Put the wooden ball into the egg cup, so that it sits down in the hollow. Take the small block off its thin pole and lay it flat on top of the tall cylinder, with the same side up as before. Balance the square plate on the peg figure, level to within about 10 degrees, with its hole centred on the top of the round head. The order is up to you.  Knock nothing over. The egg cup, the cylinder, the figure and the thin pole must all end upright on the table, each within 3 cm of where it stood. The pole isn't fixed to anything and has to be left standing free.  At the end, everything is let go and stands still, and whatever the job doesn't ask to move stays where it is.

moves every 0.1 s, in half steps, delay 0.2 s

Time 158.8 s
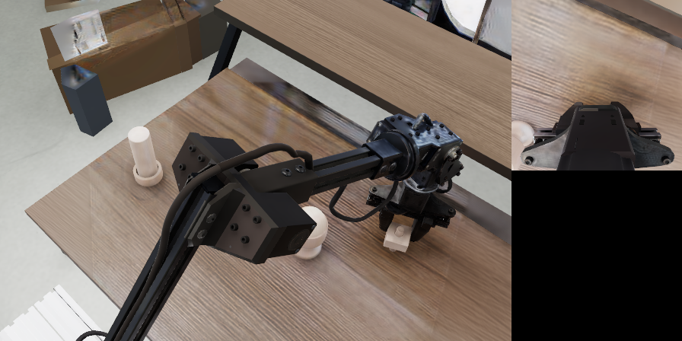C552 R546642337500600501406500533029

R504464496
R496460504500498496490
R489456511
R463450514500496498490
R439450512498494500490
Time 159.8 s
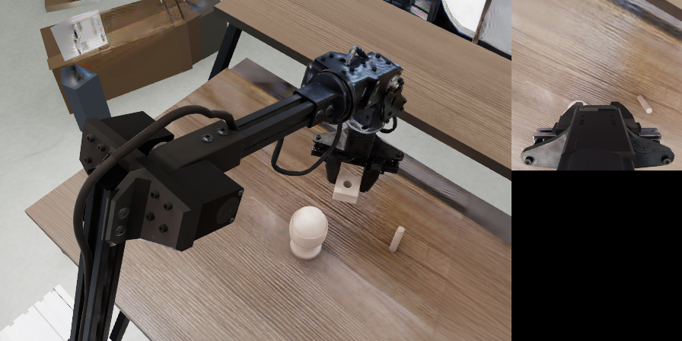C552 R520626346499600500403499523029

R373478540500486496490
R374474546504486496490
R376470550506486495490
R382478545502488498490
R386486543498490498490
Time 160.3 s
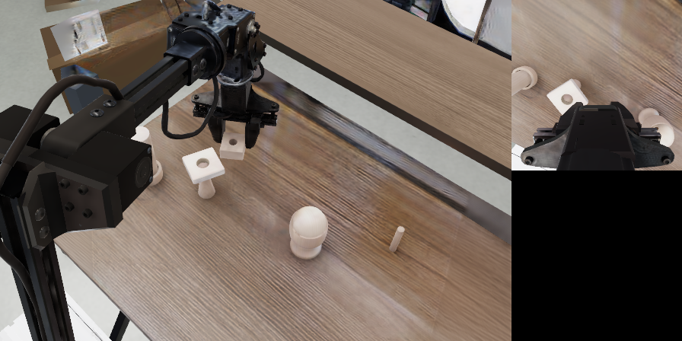C552 R486622358499600501401499511029

R405492533498494496490
R422504525
R453516511496502498490
R478528500494504499490
R492524501498506498490
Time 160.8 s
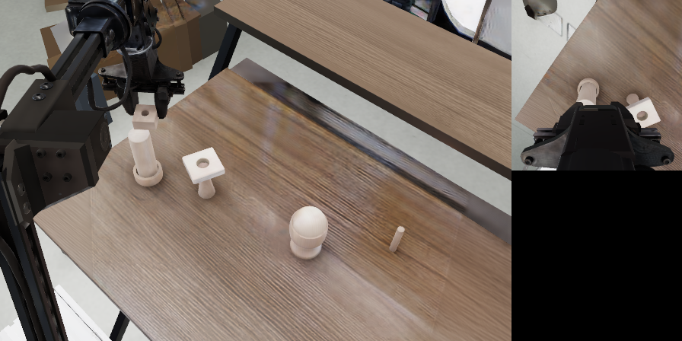C552 R462622366499600500400499505029

R498514504504504498490
R502506502
hold
R504498500
hold
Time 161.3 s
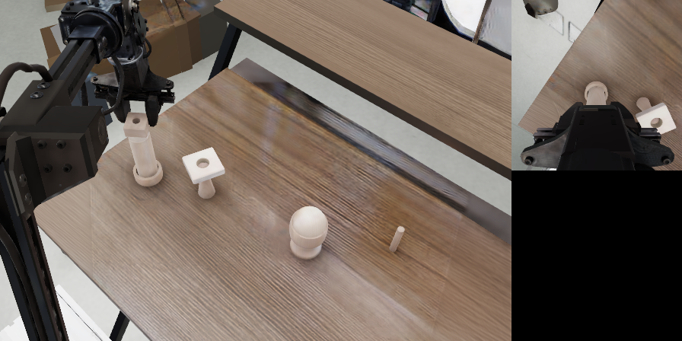C552 R461625367499600499400499507029

R504496500
hold
hold
hold
hold
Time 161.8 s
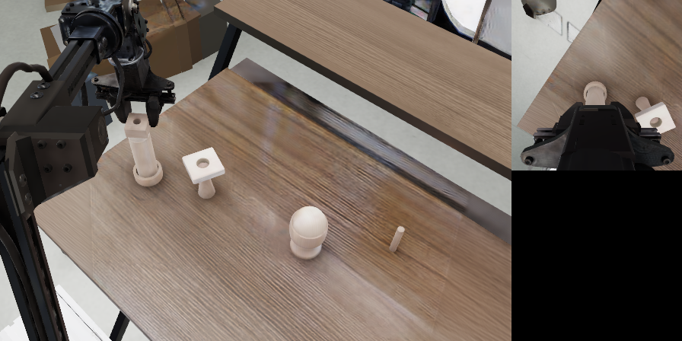C552 R461625367500600499400500508029

R496500504
R495498509502500500490
R494504503
R496516496498500500490
R498510496
R498508498
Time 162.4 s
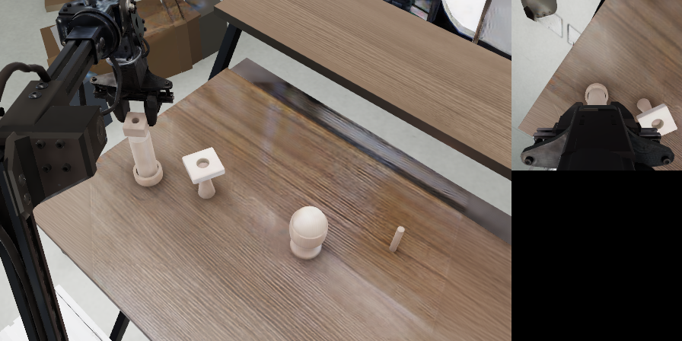C552 R461626367500600501400500508029

R500506500500500500522
R500506500500500500522
R500504500498500500515
hold
hold
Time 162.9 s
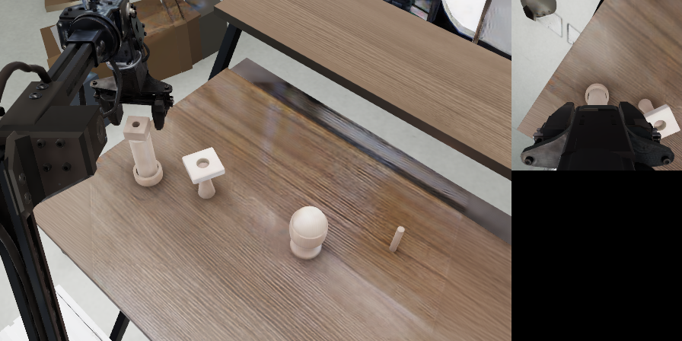C552 R460627367500600500400500508049

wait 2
R500488502502500500500
R500476504504500500500
R500470504
R500464504504500500500
R500454504
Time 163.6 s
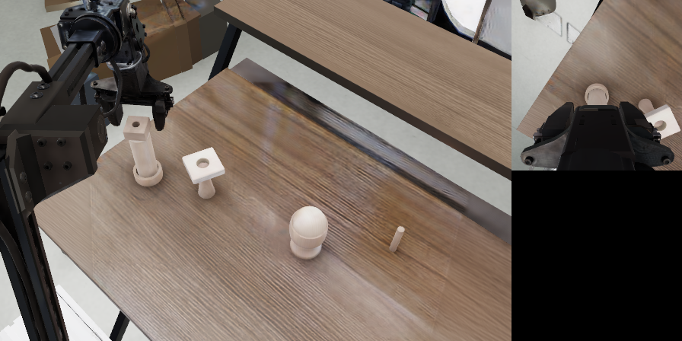C552 R460626367500600500400501508049

R500448502504500500500
R500456500
R500462498
R500474496498500500500
R499478494
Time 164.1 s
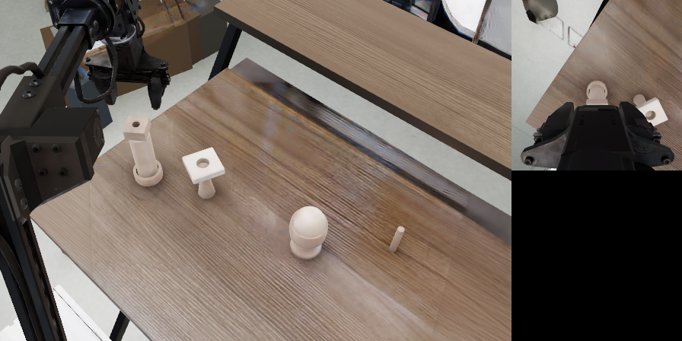C552 R460617367501600502400501508049

R500486496
R500490498
R500494498
R500492498
R500492498
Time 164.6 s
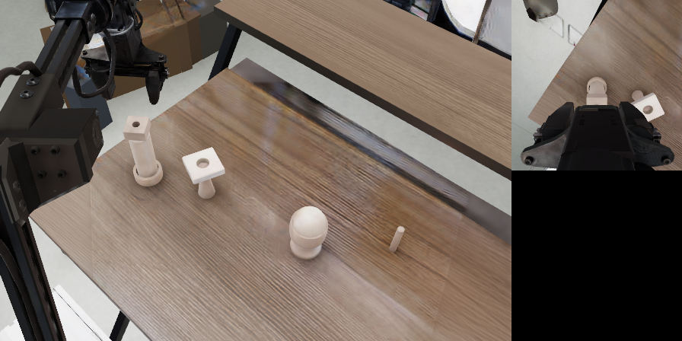C552 R460615367501600501400501508049

R500494498
R500496500
hold
hold
hold
hold
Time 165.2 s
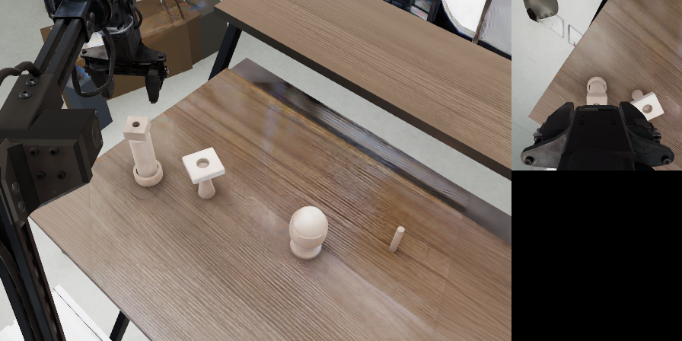C552 R460614367501600501400501508049

hold
hold
hold
hold
hold
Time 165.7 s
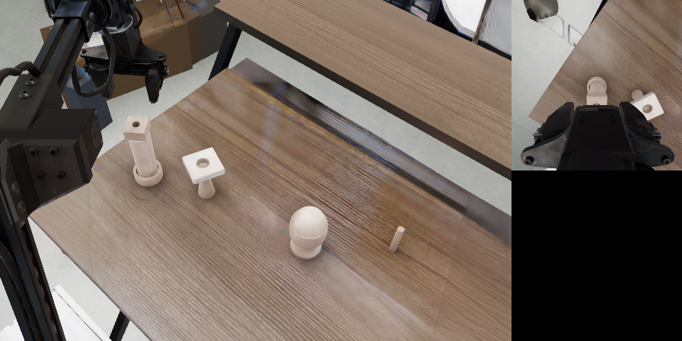C552 R460614367501600501400501508049

hold
hold
hold
hold
hold
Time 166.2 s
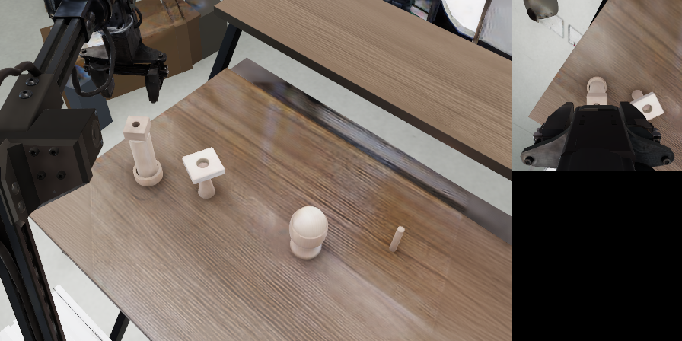C552 R460614367501600501400501508049

done
